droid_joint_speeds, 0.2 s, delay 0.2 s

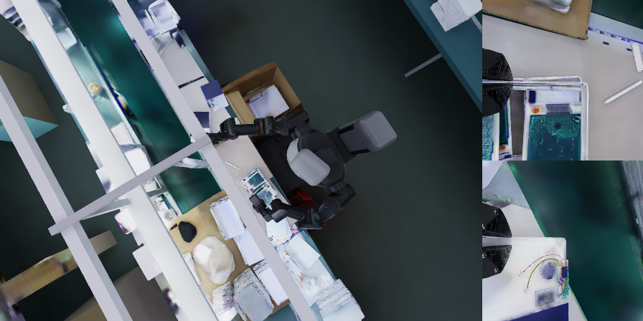R joints -12 -12 -25 -101 -22 68 -17, 507 -505 64, 58 -35 -74, -50 -86 2, 8. L joints -25 28 -43 -115 -33 62 -81, 401 55 97, 5 -44 -89, -99 -13 0, 2. Camera 383 -145 1529, -3 -5 -100, -86 52 0

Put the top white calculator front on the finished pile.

[1.31, -0.26, 0.57, -0.71, 0.50, -1.40, -0.01, 1.00, 0.21, 0.42, 0.46, 0.12, 0.42, -0.72, -0.02, 1.00]
